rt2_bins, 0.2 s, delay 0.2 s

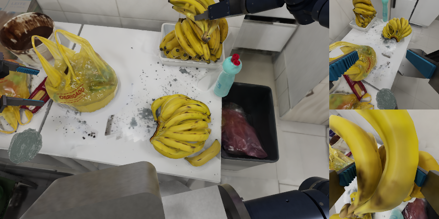R 657 -324 246, 56 50 -66, 36 -87 -34, 77. L 415 212 328, 12 -68 -72, -99 -14 -3, 91. Camera 54 -53 818, 43 -9 -90, -20 -98 0

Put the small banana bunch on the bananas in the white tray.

0 128 128 126 128 128 128 58 128 128 128 128 128 128 1
